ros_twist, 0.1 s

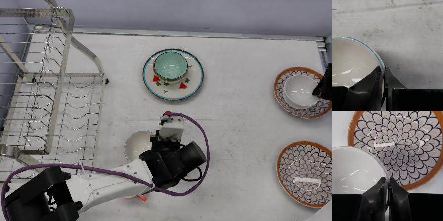R 449 -435 128, 62 5 -78, -10 -98 -15, 4. L 274 38 76, 78 9 -62, 1 -99 -13, 6. Camera -9 25 908, 43 0 -90, 3 -100 1

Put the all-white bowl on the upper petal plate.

right_twist: {linear: {x: 0.058, y: -0.069, z: -0.087}, angular: {x: -0.01, y: 0.01, z: -0.33}}
right_gripper: {position: 0.000}
left_twist: {linear: {x: 0.000, y: 0.000, z: 0.000}, angular: {x: 0.00, y: 0.00, z: 0.00}}
left_gripper: {position: 0.000}
